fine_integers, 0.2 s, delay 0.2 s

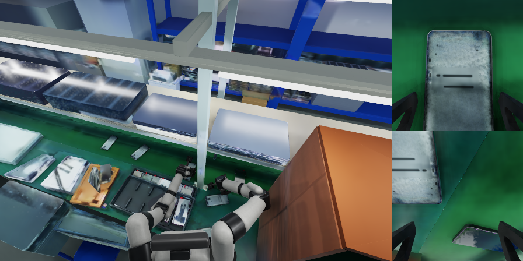R 414 -273 60, 3 -29 -96, 99 10 0, 89. L 585 -11 22, 49 -20 -85, -38 -92 0, 88. Camera -104 -43 1264, 67 -3 -74, -4 -100 0
41417,-27345,5979,19507,21585,-2858,8855,58535,-1148,2242,28641,-5670,8304,8814

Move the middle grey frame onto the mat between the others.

41391,-27341,5966,19515,21587,-2862,9000,58521,-1175,1427,28640,-5705,8236,9000
